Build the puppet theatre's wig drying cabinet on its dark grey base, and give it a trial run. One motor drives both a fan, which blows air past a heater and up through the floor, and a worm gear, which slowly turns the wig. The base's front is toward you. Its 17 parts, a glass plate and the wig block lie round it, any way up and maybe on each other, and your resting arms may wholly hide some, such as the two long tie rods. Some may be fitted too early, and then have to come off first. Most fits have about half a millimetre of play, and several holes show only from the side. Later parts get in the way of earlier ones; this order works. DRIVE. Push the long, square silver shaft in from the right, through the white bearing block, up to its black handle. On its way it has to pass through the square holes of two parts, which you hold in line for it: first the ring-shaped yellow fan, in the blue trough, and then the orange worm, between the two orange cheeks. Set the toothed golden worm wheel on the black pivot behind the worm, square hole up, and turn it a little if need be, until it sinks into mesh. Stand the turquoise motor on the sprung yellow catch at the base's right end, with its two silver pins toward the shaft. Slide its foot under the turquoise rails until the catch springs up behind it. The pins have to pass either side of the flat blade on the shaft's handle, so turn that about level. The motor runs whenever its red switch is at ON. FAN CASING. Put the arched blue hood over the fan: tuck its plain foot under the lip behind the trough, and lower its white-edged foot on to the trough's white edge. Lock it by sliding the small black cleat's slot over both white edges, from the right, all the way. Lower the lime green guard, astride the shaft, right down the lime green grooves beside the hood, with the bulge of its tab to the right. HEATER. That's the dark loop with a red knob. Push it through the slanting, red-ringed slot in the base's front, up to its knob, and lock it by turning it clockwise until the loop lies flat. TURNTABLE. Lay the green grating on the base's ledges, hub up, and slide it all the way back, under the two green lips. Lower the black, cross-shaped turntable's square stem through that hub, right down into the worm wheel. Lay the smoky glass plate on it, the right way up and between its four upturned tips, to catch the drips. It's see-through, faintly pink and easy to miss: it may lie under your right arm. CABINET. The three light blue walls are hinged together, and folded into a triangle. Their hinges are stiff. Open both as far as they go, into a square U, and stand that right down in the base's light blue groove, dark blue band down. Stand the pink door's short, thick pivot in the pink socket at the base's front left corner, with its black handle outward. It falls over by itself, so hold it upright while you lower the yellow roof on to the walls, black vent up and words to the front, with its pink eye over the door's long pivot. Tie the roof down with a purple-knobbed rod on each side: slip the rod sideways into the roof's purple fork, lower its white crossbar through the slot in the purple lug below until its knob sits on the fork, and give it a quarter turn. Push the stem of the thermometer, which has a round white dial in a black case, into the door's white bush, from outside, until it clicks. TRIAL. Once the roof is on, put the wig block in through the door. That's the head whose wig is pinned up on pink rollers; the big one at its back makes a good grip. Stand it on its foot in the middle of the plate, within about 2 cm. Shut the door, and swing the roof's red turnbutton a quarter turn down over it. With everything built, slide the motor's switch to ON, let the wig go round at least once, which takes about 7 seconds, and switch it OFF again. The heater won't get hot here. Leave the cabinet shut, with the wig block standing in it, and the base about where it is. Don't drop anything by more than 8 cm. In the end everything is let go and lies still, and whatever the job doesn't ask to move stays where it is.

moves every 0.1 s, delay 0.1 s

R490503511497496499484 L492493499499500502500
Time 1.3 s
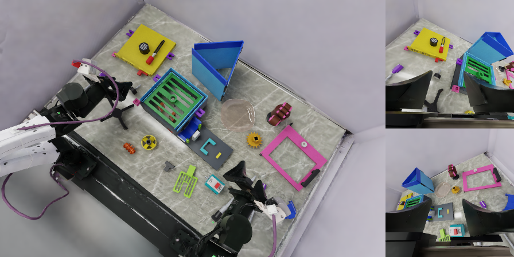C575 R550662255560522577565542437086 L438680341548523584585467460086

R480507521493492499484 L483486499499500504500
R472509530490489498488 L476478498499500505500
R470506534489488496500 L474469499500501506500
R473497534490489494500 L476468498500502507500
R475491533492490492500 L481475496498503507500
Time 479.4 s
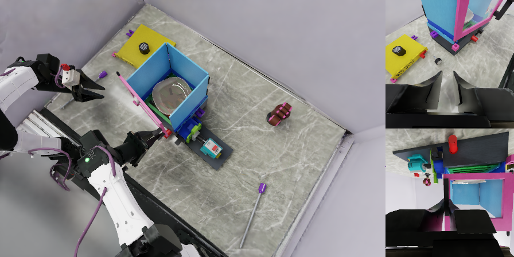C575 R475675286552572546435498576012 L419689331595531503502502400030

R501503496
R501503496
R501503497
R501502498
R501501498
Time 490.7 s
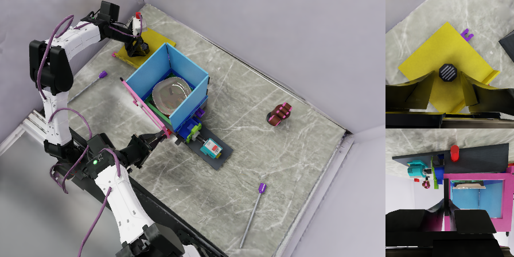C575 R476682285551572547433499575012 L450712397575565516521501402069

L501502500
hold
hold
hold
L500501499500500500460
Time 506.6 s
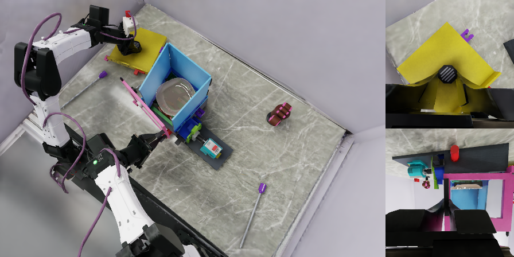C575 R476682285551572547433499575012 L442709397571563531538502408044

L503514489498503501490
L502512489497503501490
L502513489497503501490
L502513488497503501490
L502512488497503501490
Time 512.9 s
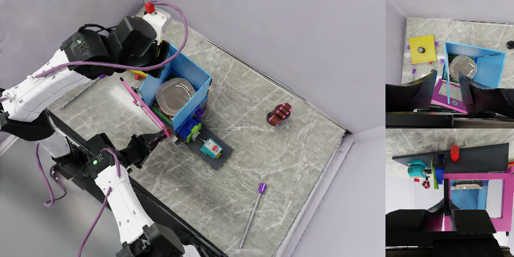C575 R476682285551572547433499575012 L476645339535569563584506447060

L493489510505491498500
L493489510505491498500
L494490509504493498500
L495491508503495499500
L497494505502496499500
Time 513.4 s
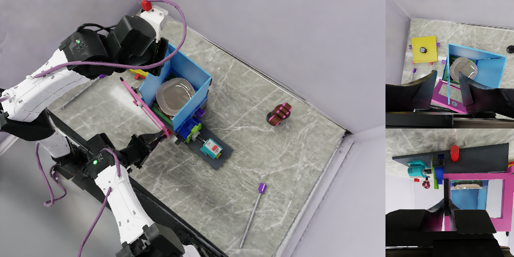C575 R476682285551572547433499575012 L475644341533567567587506451060

L497498504
L498503502
L499504501
L500504500
L500504499
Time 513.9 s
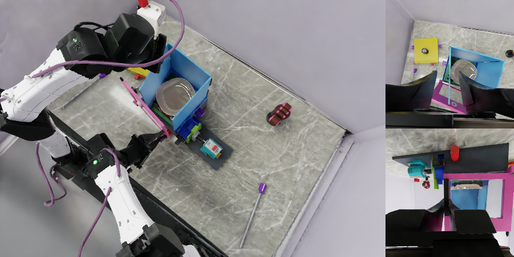C575 R476682285551572547433499575012 L475642342531565569589506454060

hold
hold
hold
L501508501500501500468
L502516503500501501468
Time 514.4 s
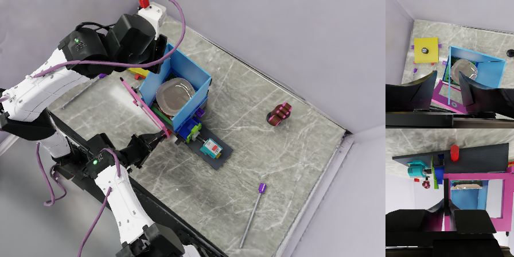C575 R476682285551572547433499575012 L475643342531566569589507454055

L503522504500501500477
L505515505502501497500
L505501505503501494500
L505494506504501493500
L505491506505501492500
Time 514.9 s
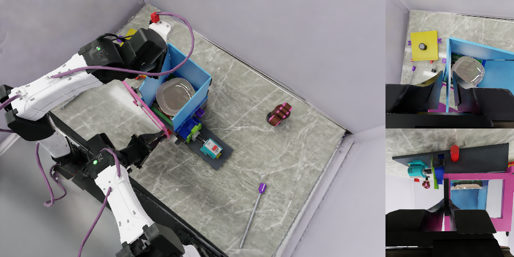C575 R476682285551572547433499575012 L475656342526570566588511454028

L503494506504501493500
L502494505503501494500
L503492505503501495500
L503492504503501495500
L502495504503501495500
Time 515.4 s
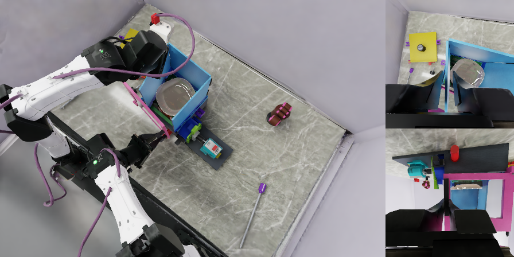C575 R476682285551572547433499575012 L476658343527569567589509455028

L501498503503501496500
L501497504503501496500
L501491504503501495500
L501486504503501495500
L500485503503501495500
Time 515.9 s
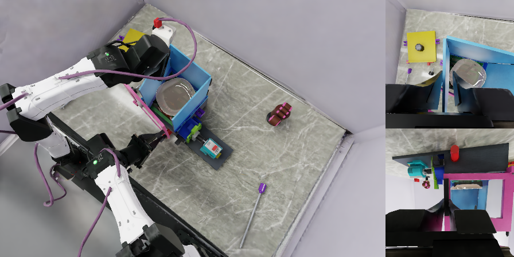C575 R476682285551572547433499575012 L477662344527569567589510455028

L500485502503501495500
L500485502503501495500
L499485502503501496500
L499487501502501496500
L500491501502502498500
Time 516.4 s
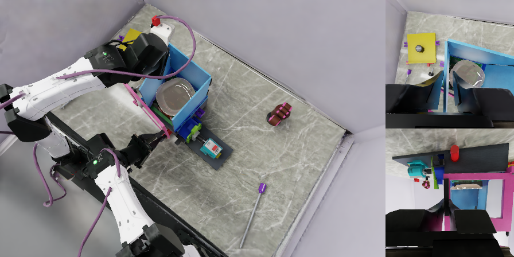C575 R476682285551572547433499575012 L477660345529567568589508455028

L501497500
L502503499
L501505499
L501504499
L501503499
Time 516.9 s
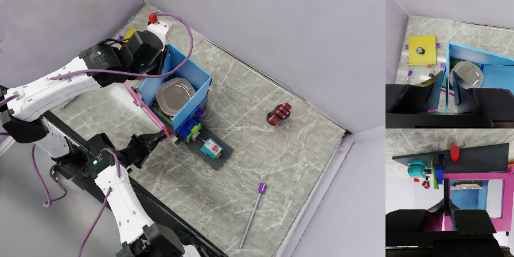C575 R476682285551572547433499575012 L477658345531565569588507454028

L501503500
L500503500
L500502500
L500502500
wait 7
L500501500499499500472
L501501500499499500472
L501501500500500500483
hold
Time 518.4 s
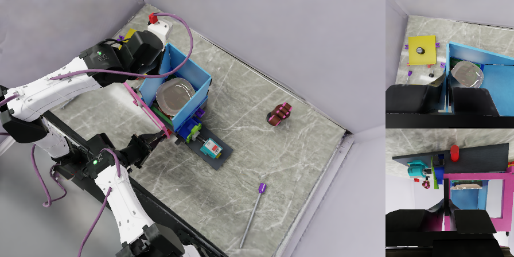C575 R476682285551572547433499575012 L477658345531566569588507454005

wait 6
L500501501499502500496
L499500502499504500496
L499500502499506500496
L498500502500508501496
L497500502500509501496
L496500502500510501496
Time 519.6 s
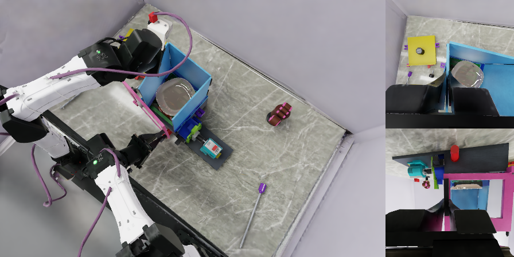C575 R476682285551572547433499575012 L476658345532566568587507452005

L496500502500511501496
L496500502500511501496
L496500502500511501496
L496500502500511501496
L496500501500510501496
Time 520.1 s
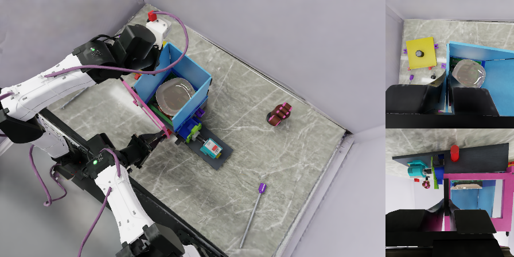C575 R476682285551572547433499575012 L475658346538567564582507444005

L496500501501510501496
L496500501501510501496
L496500501501511501496
L497500501501509501496
L498500500501507501496
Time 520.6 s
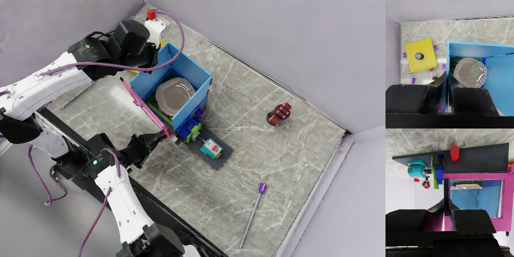C575 R476682285551572547433499575012 L474658347543567560578506437005

L499500499501505501496
L499499498502505501496
L499499498502504501496
L500499498502504501496
hold
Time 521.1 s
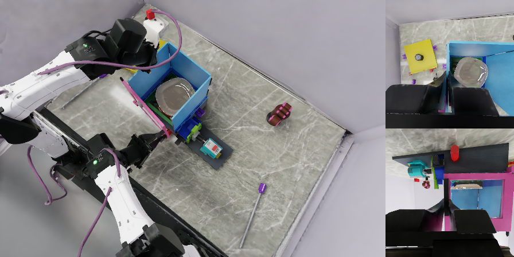C575 R476682285551572547433499575012 L474658347545567558575506435005

hold
hold
L498500501500500500496
L498501502500499499496
L497502503499498498496
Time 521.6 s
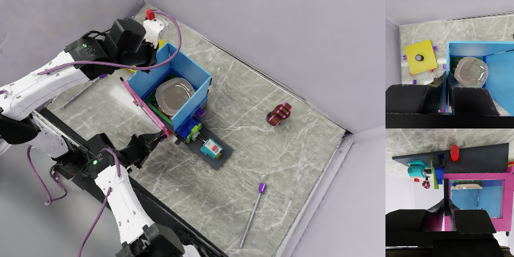C575 R476682285551572547433499575012 L473658347546567558575506434005

L497503503498498498496
L497504503498498498496
L498505503498498497496
L497506503497498497496
L498507503497498497496
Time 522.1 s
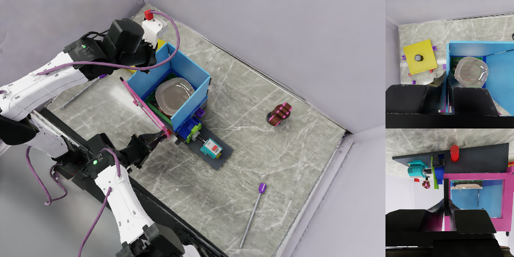C575 R476682285551572547433499575012 L473659348547567558575505434005

L498507503497498498496
L499508503497498498496
L499507502498498498496
L500507502498498498496
L500506502498498499496
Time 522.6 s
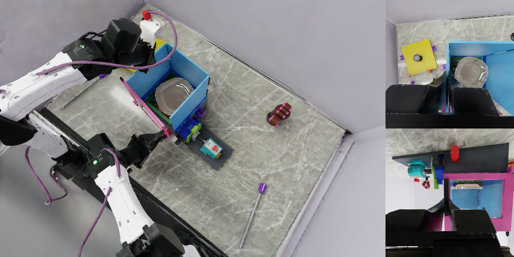C575 R476682285551572547433499575012 L472660348549566557574503433005

L501505501
L501505501
L501505501
L500504502
L501504501
L501504501
L501504501
L501504501
L501504501
L501503500
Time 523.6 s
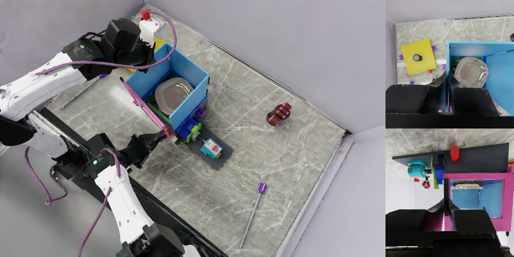C575 R476682285551572547433499575012 L472660349549566557575502434005

L501503500
L501502500499500500540
L500500500500500500540
L500500499500500500540
L499493498501500499526
L499489498501500498522
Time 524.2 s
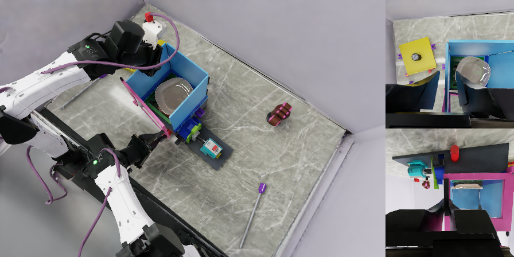C575 R476682285551572547433499575012 L472664349547568556575502434050

L498489498501500497513
L497478497501500497500
L497468495
L495458494502500497500
L495450494502500497500
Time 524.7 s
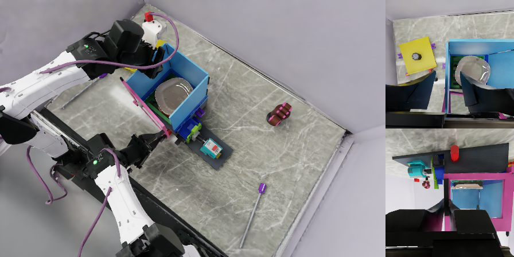C575 R476682285551572547433499575012 L472661349547568555575502434067

L491453494
L486457494
L474471500
L463485506498500502500
L463495508498499503500
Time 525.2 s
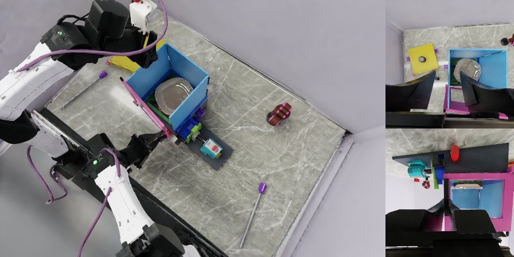C575 R476682285551572547433499575012 L471645348551564558574501433067

L459493510499500501500
L460489508
L463488506501504499500
L463489512501505498500
L465493515501507498500
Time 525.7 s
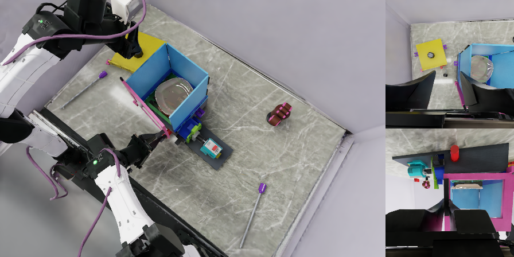C575 R476682285551572547433499575012 L456647356546568557576502436067

L468497517501509498500
L468500520502510499500
L472499521503511498500
L476500521503512497500
L482510523503513497500
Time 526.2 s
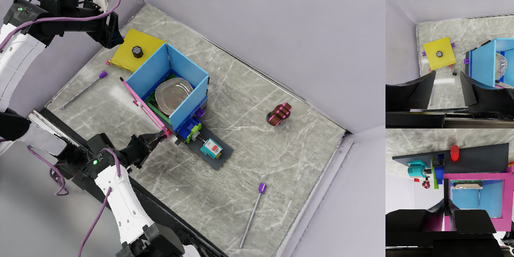C575 R476682285551572547433499575012 L440648366549568554573502432067

L487521524502514497500
L493528524502514498500
L499532521502514497500
L504533519503514497500
L508532517504514496500
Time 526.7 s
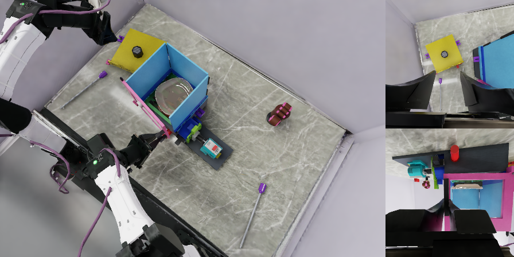C575 R476682285551572547433499575012 L433659375555569547565501424067

L509532517505514496500
L508533518505513496500
L507532518505512496500
L507533519505512496500
L507534519504512496500
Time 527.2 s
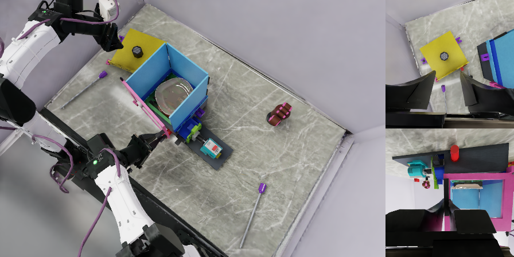C575 R476682285551572547433499575012 L434674380560569541556500417067

L508533518504512496500
L507533516504512496500
L507531514504511495500
L506526512503510495500
L506520511503509495500
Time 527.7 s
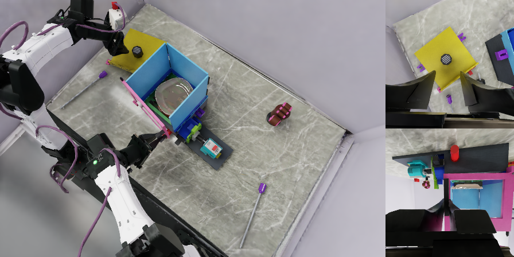C575 R476682285551572547433499575012 L435692387565568534545501411067

L505511508503507496500
L505506506503507496500
L505503505503506496500
L505504505502505496500
L504505505501505496500
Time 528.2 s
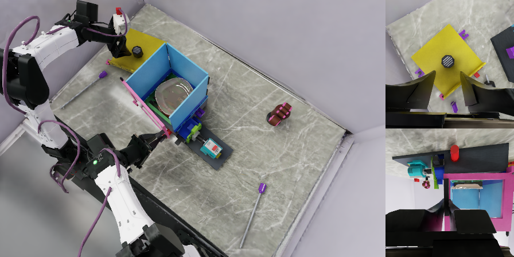C575 R476682285551572547433499575012 L436699389568567531540502408067

L504504504501504497500
L504502504501504497500
L504500505502504496500
L504498505502504496500
L504496505501503496500
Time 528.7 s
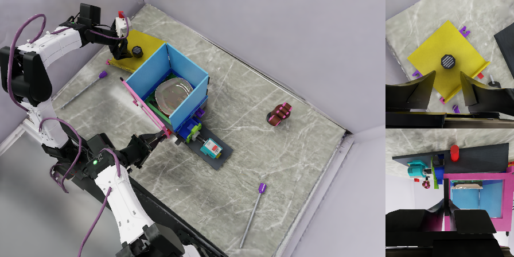C575 R476682285551572547433499575012 L436704390569567528537502407067

L503493504501502496500
L504491504501502496500
L504489504502502496500
L504489504502502496500
L503490504502502497500
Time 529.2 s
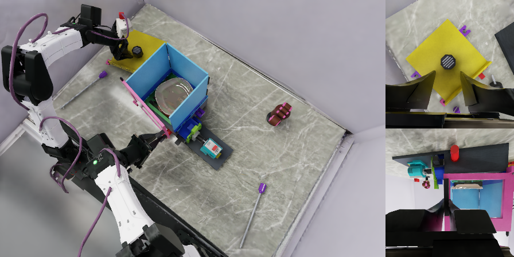C575 R476682285551572547433499575012 L436705390570566527536501407067

L502492503501501497500
L502495501
hold
hold
hold
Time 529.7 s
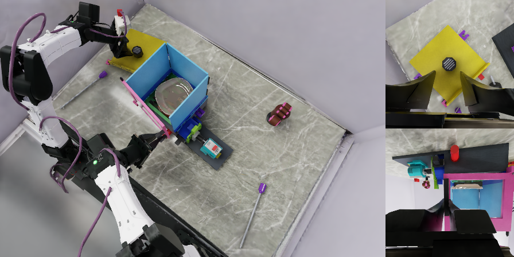C575 R476682285551572547433499575012 L437702391572564527535501406067

hold
L504509500
L508517501
L509518501499499501500
L509521500
L509521499498498501500
L510520498498498502500
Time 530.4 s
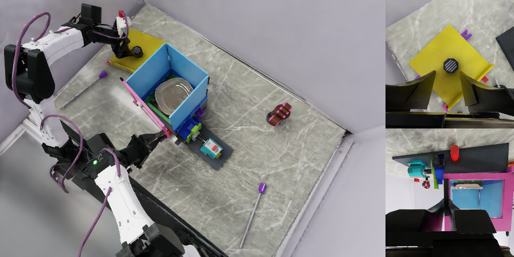C575 R476682285551572547433499575012 L437705393572563528535502406067

L508518497498498502500
L506519497497498502500
L505518497497497503500
L504519498497497503500
L505519498498497503500
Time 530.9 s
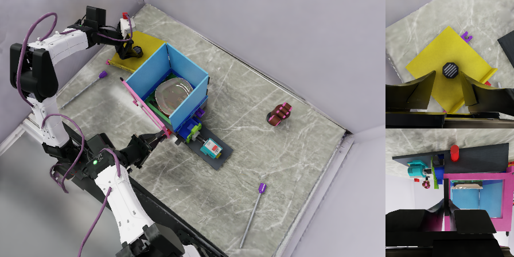C575 R476682285551572547433499575012 L441708394573562528534502406067

L505518498498498503500
L504515498498497503500
L502513497498497503500
L501510497498497503500
L500509497498498502500
